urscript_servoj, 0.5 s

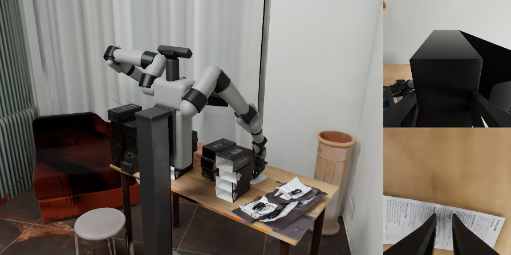R joints -40 17 -68 -38 -5 5 -43, 463 -180 17, 1 17 -98, 100 -1 1, 17. L joints -63 100 -89 -130 111 -1 -45, 348 154 465, 57 -82 -4, -45 -35 82, 52. Camera -1144 -1067 969, 72 61 -34, 65 -76 0
servoj([-0.6921, 0.3025, -1.1850, -0.6660, -0.0885, 0.0817, -0.7463]) # right
rq_move(206) # right
servoj([-1.1056, 1.7487, -1.5582, -2.2651, 1.9460, -0.0145, -0.7867]) # left
rq_move(106) # left

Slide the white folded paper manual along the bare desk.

servoj([-0.6822, 0.3006, -1.1897, -0.6872, -0.0056, 0.1973, -0.7191]) # right
rq_move(203) # right
rq_move(127) # left
